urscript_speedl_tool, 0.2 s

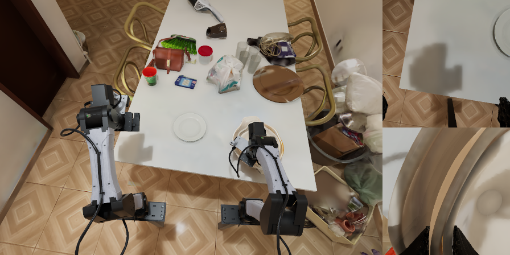R 282 862 344, 11 98 19, 63 -21 74, 20. L -243 655 399, 1 88 47, 100 0 -2, 94. Camera 961, 1 86 50, 100 -2 0

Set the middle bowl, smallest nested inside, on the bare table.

speedl(in_tool([-0.004, -0.002, 0.004, 0.01, -0.01, -0.01]), a=5) # right
rq_move(255) # right
speedl(in_tool([0.000, 0.000, 0.000, 0.00, 0.00, 0.00]), a=5) # left
rq_move(0) # left
